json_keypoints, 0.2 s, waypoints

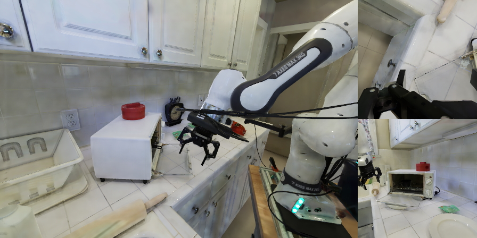R 429 170 132, 28 22 -93, 96 -1 29, 88. Camera 333 632 447, 29 -90 -32, -94 -32 5
{"arm": {"points": [395.0, 143.3, 244.1, 377.5, 170.7, 116.6, 480.9, 169.6, 147.9]}}

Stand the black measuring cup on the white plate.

{"arm": {"points": [406.9, 127.5, 264.0, 406.6, 176.1, 141.8, 502.9, 141.3, 175.1]}}
